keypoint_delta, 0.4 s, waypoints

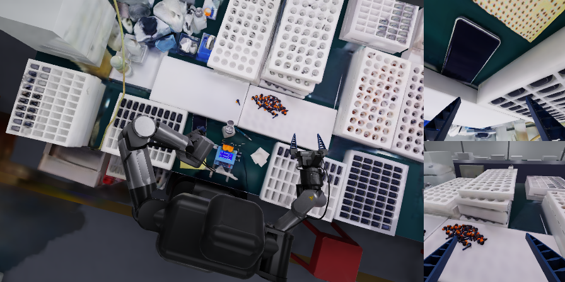R 435 1063 74, 1 26 96, 100 -1 -1, 101. L -110 1192 103, -22 91 35, -87 -2 -49, 94. Camera 1287, 1 100 5, 100 -1 0

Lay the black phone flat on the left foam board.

L525517505514503531546503471
